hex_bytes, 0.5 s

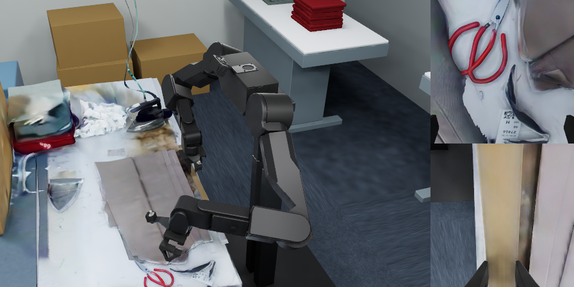R -93 1179 1529, -1 100 2, -95 0 -30, 21. L -129 1082 1016, -23 97 7, 26 0 97, 99. Base. Camera 1219, 0 56 83, 100 0 0

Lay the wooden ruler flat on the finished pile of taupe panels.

81784277A7CB828813D9980080080080080080001B800800800
